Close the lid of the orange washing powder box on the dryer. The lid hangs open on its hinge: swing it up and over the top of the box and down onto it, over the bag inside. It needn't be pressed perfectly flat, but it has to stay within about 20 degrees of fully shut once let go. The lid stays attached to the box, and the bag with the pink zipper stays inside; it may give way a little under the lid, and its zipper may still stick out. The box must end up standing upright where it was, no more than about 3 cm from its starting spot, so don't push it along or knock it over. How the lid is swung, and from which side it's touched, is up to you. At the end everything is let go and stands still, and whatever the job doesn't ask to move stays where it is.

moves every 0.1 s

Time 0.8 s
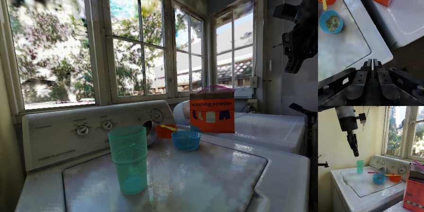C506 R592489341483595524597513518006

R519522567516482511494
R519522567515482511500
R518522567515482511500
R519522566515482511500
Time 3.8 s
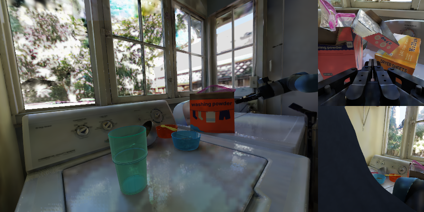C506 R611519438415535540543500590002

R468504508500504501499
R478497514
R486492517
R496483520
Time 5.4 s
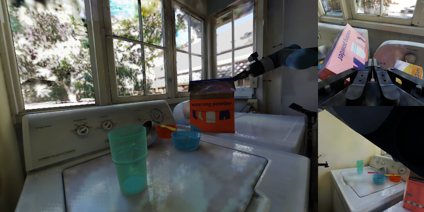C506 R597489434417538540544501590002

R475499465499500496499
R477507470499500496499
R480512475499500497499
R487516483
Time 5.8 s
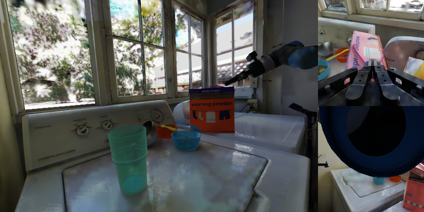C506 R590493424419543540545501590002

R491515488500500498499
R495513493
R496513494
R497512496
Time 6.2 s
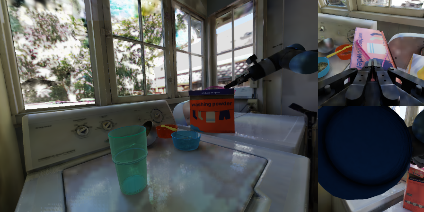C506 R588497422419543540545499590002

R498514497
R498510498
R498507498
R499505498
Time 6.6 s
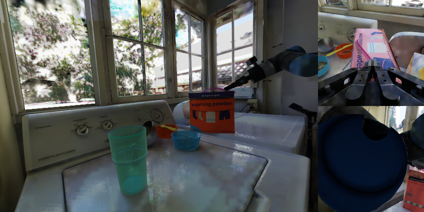C506 R588499422419543541545499590002

R499505498
R499505498
R499505498
R499505498
R499505498
R500497498
R501490497
R507476495499500500540
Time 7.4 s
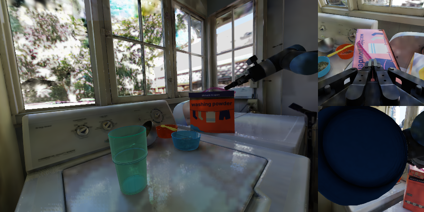C506 R588498421419544540544500590002

R513465494499500500540
R526460491500500500540
R535463489501500500540
R541470487501500499540
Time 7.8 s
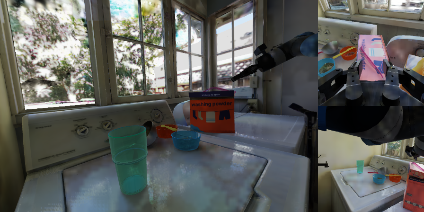C506 R598486418419544539544501590046

R540475488501500499540
R532482490501500499533
R524486493502500500520
R511491496501500500507
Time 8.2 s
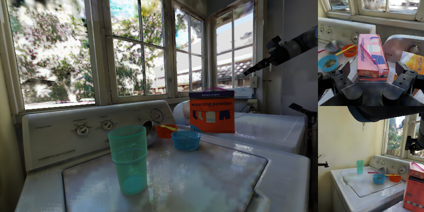C506 R609481414419544539544501590085

R504493498
R499495499
R500495500
R500495500
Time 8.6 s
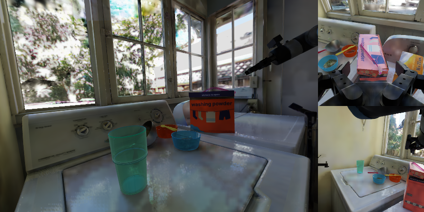C506 R610480414419544540544501590085

R499496500
R499498499
hold
hold
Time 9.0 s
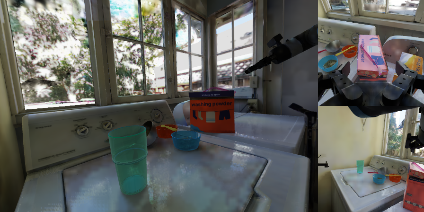C506 R610480414419544540544500590085

hold
hold
hold
hold
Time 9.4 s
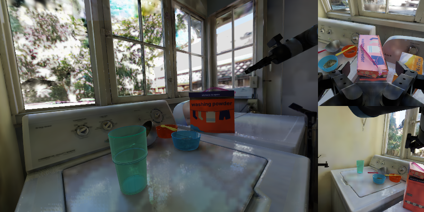C506 R610480414419544540544500590085

hold
hold
hold
hold
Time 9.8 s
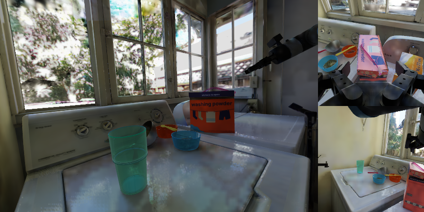C506 R609480414419544540544501590085

hold
hold
hold
hold
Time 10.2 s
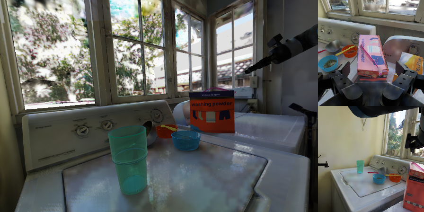C506 R609480414419544540544501590085

done
